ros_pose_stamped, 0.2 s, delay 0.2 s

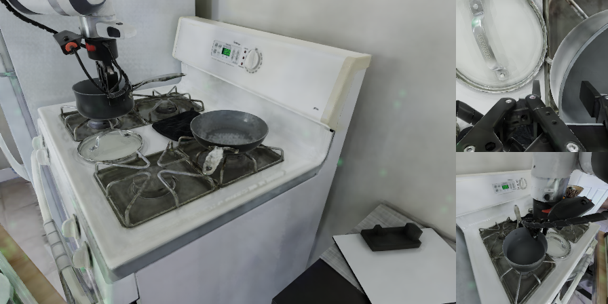R 457 247 134, -1 0 -100, 31 95 0, 48. Camera 65 -472 437, 68 51 -52, 62 -78 5
pose: {position: {x: 0.4571, y: 0.2473, z: 0.1345}, orientation: {x: -0.158, y: -0.987, z: 0.000, w: 0.004}}
gripper: {position: 0.0482}

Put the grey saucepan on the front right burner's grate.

pose: {position: {x: 0.4567, y: 0.2459, z: 0.1374}, orientation: {x: -0.159, y: -0.987, z: 0.001, w: 0.002}}
gripper: {position: 0.0487}
